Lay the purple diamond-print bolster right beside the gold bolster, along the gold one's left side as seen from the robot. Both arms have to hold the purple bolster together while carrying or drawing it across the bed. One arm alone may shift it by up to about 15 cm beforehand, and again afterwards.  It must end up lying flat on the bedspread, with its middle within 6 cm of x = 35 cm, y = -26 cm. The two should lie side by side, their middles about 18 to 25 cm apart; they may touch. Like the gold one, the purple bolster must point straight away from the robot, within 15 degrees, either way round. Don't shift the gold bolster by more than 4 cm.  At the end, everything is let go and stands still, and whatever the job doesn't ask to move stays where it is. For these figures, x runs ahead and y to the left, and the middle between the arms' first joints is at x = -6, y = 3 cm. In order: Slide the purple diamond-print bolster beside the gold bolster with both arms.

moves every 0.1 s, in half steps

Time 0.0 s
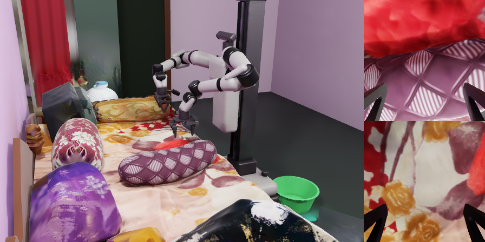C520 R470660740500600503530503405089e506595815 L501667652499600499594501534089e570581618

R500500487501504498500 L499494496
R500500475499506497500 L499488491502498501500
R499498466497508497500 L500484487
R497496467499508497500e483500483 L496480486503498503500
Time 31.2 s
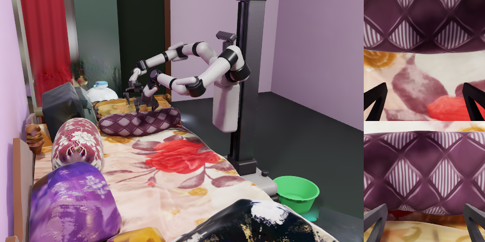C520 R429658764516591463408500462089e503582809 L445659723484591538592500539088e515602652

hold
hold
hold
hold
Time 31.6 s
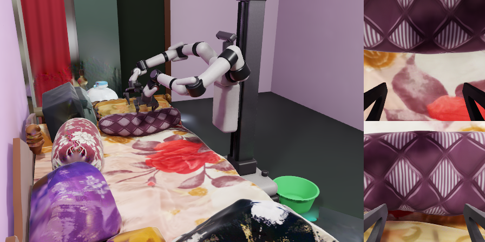C520 R429658764516591463408500462089e503582809 L445659723484591538592500539088e515602652

hold
hold
hold
hold
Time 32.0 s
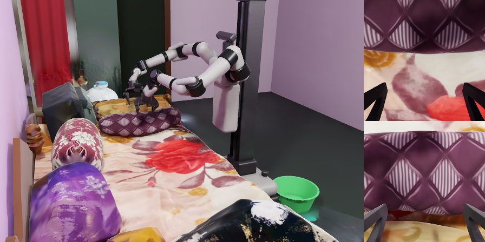C520 R429658764516591463408500462089e503582809 L445659723484591538592500539088e515602652

done
